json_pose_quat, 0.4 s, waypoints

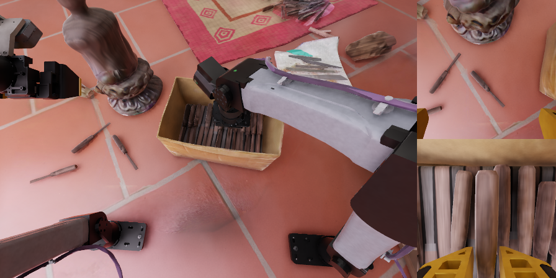R 341 -34 98, 32 -7 -94, -10 -99 4, 17. L 278 346 301, 45 -1 -89, 2 -100 2, 93. Camera 57 1 559, 42 6 -90, 6 -100 -4
{"right": {"position": [0.341, -0.034, 0.098], "rotation": [0.027, 0.985, -0.046, 0.164], "gripper": 0.017}, "left": {"position": [0.278, 0.346, 0.301], "rotation": [0.008, 0.973, 0.010, 0.230], "gripper": 0.093}}

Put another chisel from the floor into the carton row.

{"right": {"position": [0.344, -0.030, 0.088], "rotation": [0.015, 0.984, -0.040, 0.170], "gripper": 0.000}, "left": {"position": [0.278, 0.345, 0.301]}}
